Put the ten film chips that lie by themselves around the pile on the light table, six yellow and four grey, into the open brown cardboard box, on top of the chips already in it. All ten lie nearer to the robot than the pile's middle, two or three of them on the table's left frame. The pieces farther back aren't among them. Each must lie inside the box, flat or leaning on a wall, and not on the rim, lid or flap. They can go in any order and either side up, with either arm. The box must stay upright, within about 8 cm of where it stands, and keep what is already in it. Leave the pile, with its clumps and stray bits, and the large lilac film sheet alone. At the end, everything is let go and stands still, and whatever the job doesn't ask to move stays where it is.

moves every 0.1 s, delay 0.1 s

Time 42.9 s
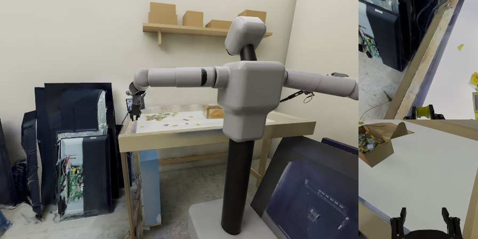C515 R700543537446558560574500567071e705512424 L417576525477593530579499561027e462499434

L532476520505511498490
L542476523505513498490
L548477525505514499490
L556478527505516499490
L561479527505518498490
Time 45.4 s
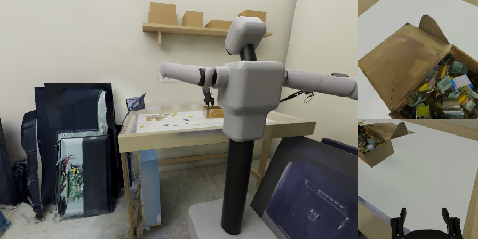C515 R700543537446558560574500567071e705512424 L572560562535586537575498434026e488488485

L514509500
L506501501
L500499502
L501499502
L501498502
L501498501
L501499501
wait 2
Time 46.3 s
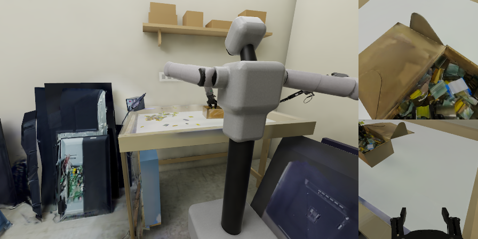C515 R700543537446558560574500567071e705512424 L575562563534587536574499433026e492488488

hold
L501499500500501500518
L501499500500500500518
L492492498500501499513
L484485495501502498500
L472480493502501498500
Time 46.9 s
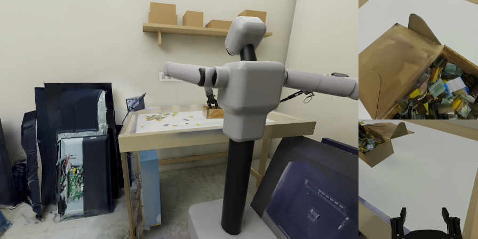C515 R700543537446558560574500567071e705512424 L572560562536586536573498431043e489487484

L467479490501501498500
L459482488501500497500
L454486486501499497500
L448492482500498497500e469495456
L445496480500498497500e471497453
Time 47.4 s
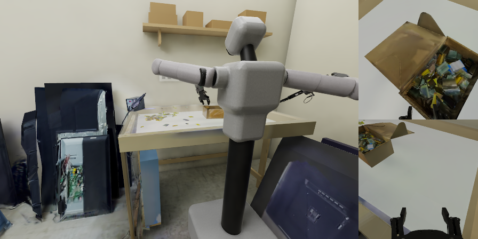C515 R700543537446558560574500567071e705512424 L552552554541583537572495430043e475486468

L440500479500496498500
L439504476500495498500
L439506473499495498500
L438508471499494498500
L437509469499493499500
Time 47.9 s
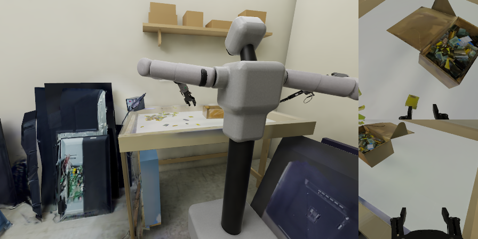C515 R700543537446558560574500567071e705512424 L521554542541582540576493435043e464489441

L438510466499493500500
L439511464498494500500
L439511463498493500500
L438510463498493501500
L440510461498493502500
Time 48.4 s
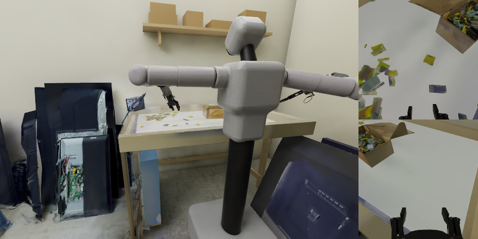C515 R700543537446558560574500567071e705512424 L489560523535585540582493443043e464498416

L441509460498493502500
L443508460498494502500
L445508460497495503500
L448508459496495504500
L452507461497495504500
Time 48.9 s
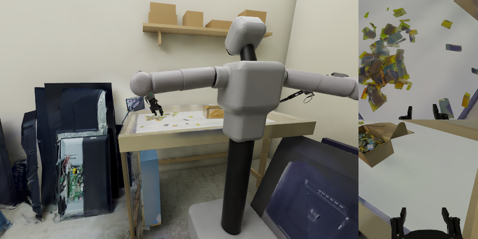C515 R700543537446558560574500567071e705512424 L460564502526589538587496450043e469505399

L455506462497496503500
L460505466497497503500e506491488
L464504469497497503500e504488490
L472505473496498503500
L478504478497498502500
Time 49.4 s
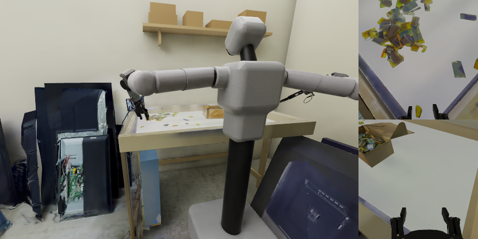C515 R700543537446558560574500567071e705512424 L441566486518592535589500454043e472503393

L489501489
L497501495e500494499
L500500499e500494500
L500501498
hold
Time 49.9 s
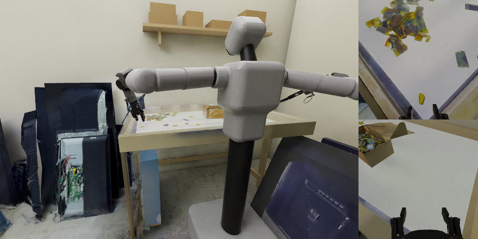C515 R700543537446558560574500567071e705512424 L438566483517592534589500455043e472502392

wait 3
L502509502500500500491
L503517505500500500491
L504521506499501500494
L505522507
L503518506e496492507
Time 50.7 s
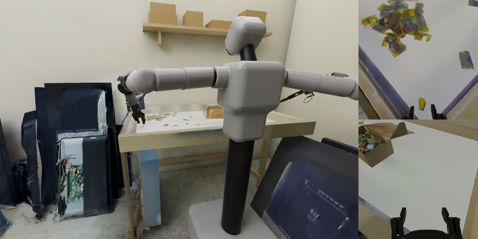C515 R700543537446558560574500567071e705512424 L439574486517592534589500454035e472501393

L502514504e496491506
L500510501
L501507501
L500504501
hold
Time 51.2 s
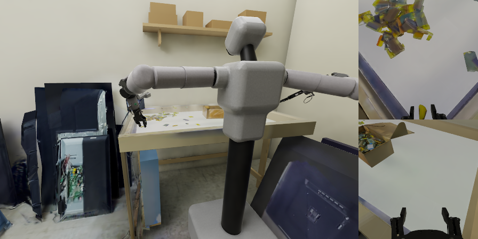C515 R700543537446558560574500567071e705512424 L440578487517593534589500454034e470499395

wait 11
L500502499500500499494
L500503499500500499494
L501503499499499500488
L502503498499500500488
L503501497499500499488
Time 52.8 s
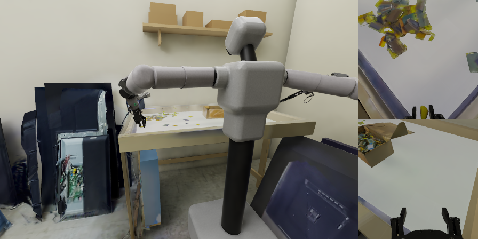C515 R700543537446558560574500567071e705512424 L440578488517592534589500455020e470499396

L502499497499500499489
L501498498499500500491
L500499499500500500492
L500499500500500500495
L500498500500500500495
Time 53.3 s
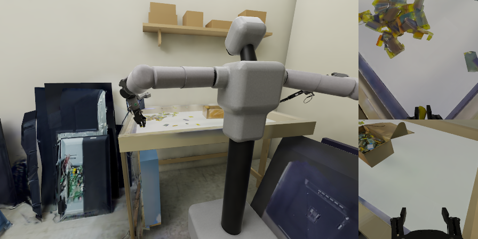C515 R700543537446558560574500567071e705512424 L440579487518593533589499454016e470499396

L500498500500500500504
L500499500
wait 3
L506491505501501499490
L511484510502502499490
L521479518502504498490
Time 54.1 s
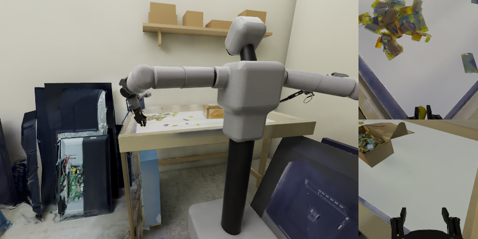C515 R700543537446558560574500567071e705512424 L443575489519592534588499453016e470499396

L530479523502506497490
L541479530502508497490
L547480533501509497490
L554480536502510497490
L558481537502511497490
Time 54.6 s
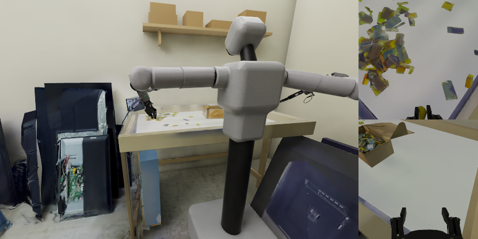C515 R700543537446558560574500567071e705512424 L464566503529590533582495443016e467499403

L561482536501512497490
L562482537501512497490
L563484536501512498490
L564485535501512499490
L566486533501513499490
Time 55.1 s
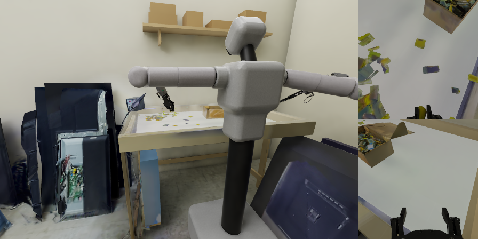C515 R700543537446558560574500567071e705512424 L496558521540588527568491428016e463498422

L566487532502513499490
L567489530502512500490
L567490529501511500490
L568493527501511500490
L568495527502510501490
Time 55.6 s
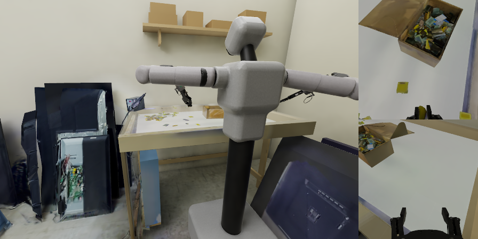C515 R700543537446558560574500567071e705512424 L530552536545587520552493415016e465495449

L568499525502510501490
L567502523502509501490
L562508520501507501490
L559511518501507501490
L551517515501505502490
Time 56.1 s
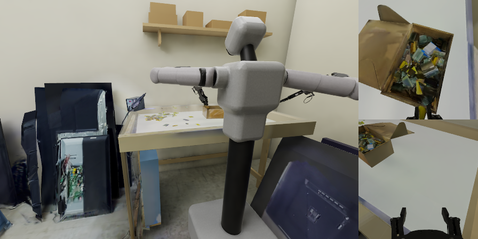C515 R700543537446558560574500567071e705512424 L562554548546587517540497408016e478497474

L546520512501504502490
L536520508500503501490e525501523
L527518507500502501490e520498517
L511511505
L504503502
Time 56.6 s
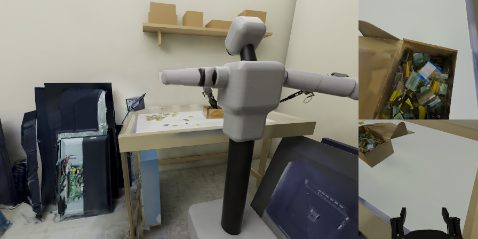C515 R700543537446558560574500567071e705512424 L578562553545588516535499406016e489499486

hold
hold
hold
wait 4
L500500500500500500533
L500500500500500500533
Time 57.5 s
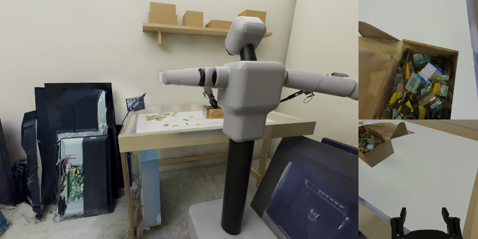C515 R700543537446558560574500567071e705512424 L578562553544588516536499407023e488498486

L489491499501499499524
L479483498501497498506
L463479495501494498500e473483475
L454481489500493498500e469482467
L442487484501492500500
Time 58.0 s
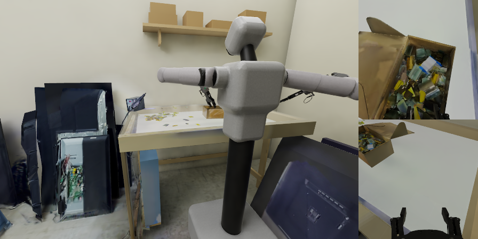C515 R700543537446558560574500567071e705512424 L565555550546587519542498409047e480495476

L439492477500491499500
L436498471499489499500
L435502468498488500500
L436506463498487501500
L436507462498486501500
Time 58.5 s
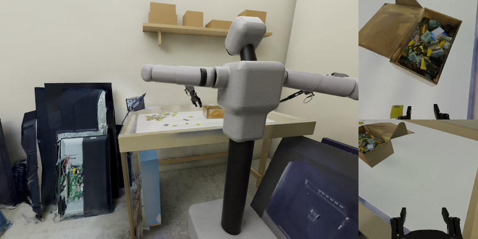C515 R700543537446558560574500567071e705512424 L533555535542587526558496419047e466494448

L438510460498485501500
L440511459498484501500
L442513457497483502500
L443513457497482502500
L447513456498483503500
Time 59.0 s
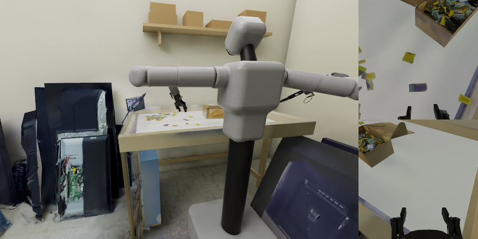C515 R700543537446558560574500567071e705512424 L502560514531589533579495439047e464498415

L449513457498484503500
L456512459497485503500
L460510463497486503500
L470508469498489503500
L475506475498490503500
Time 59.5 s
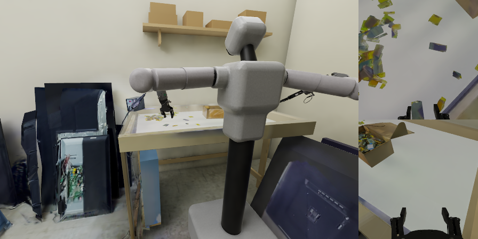C515 R700543537446558560574500567071e705512424 L480566495517592535592498460047e472501392

L487503487499495502500
L495501495
hold
hold
hold
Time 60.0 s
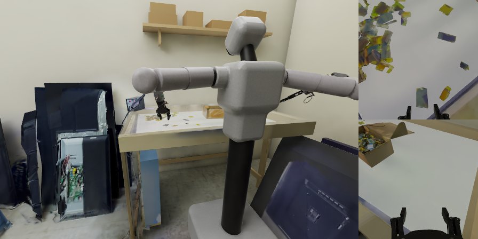C515 R700543537446558560574500567071e705512424 L477567492514593535593500464047e475501388

hold
L501508503
L502516506
L504520507
L503521507
L503517506
L502514504
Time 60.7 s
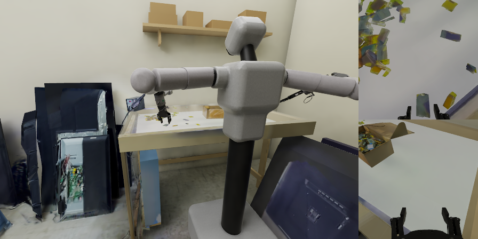C515 R700543537446558560574500567071e705512424 L478575495514593535593500464047e473501391

L501509503e496493506
L501507502e497492505
L500505500
hold
hold
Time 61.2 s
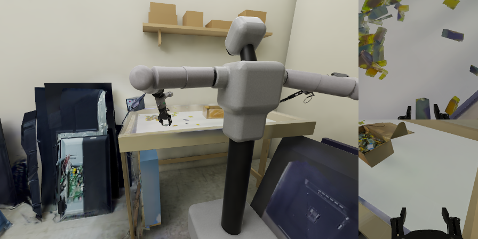C515 R700543537446558560574500567071e705512424 L479578496514592536593500464047e472500393

hold
L500503500500500500494
L500504500500500499494
L499504499499500500488
L500503497499500500488
L500502497499499500488
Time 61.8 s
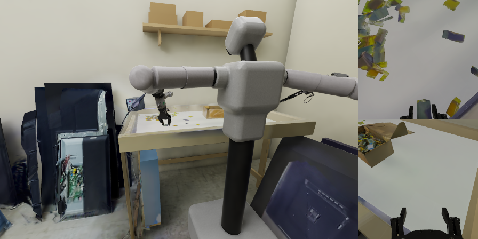C515 R700543537446558560574500567071e705512424 L479578497514592536593500464034e472500393

L500500497499499500488
L501500497499500499488
L501500498499500499488
L500500499500500500494
L500500500500500500494
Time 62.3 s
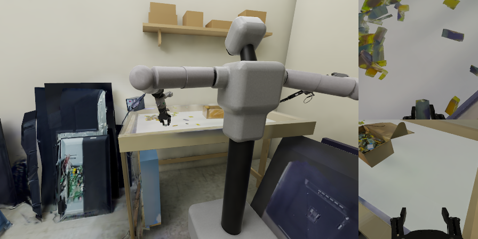C515 R700543537446558560574500567071e705512424 L479578496514592535593499464029e472500393

L500500500500500500494
L504494504500501500472
L508487509501503499490
L517480519502506498490
L522479524502508498490
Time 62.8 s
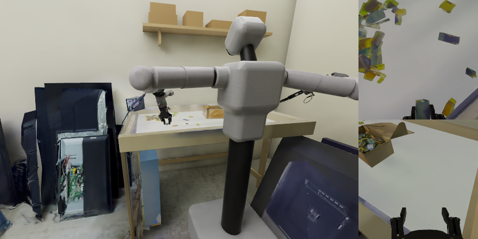C515 R700543537446558560574500567071e705512424 L482574499517592535592498461029e470500397

L529478530503510498490
L533478532503511497490
L539478536503513497490
L542478538503514497490
L547479539503514498490
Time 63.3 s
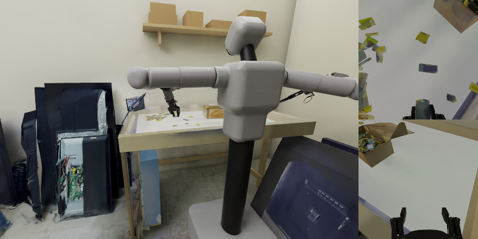C515 R700543537446558560574500567071e705512424 L501565515530590533582494442029e464498415

L550479540503514498490
L553480540503514498490
L554481540503514498490
L557483539503514499490
L559484538503513499490
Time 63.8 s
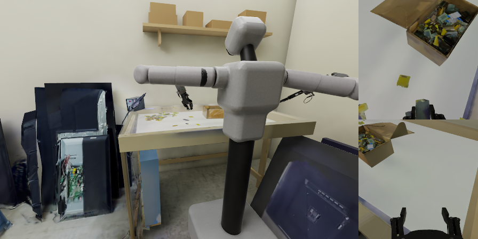C515 R700543537446558560574500567071e705512424 L528556534541587527565493424029e464495444

L560488537503511500490
L560491535503510500490
L561496531502509500490
L560499530502508500490e536489551
L557507526501507501490e538490546
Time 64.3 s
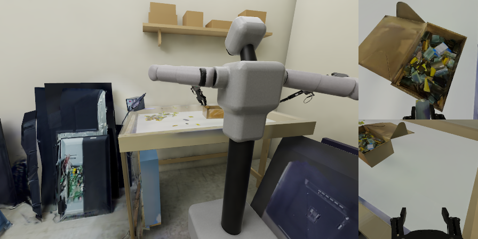C515 R700543537446558560574500567071e705512424 L559553552546586523551496414029e477493473

L552512525502506503490
L549515520501505502490
L545517516501504501490
L535516513
L529515510500502501490
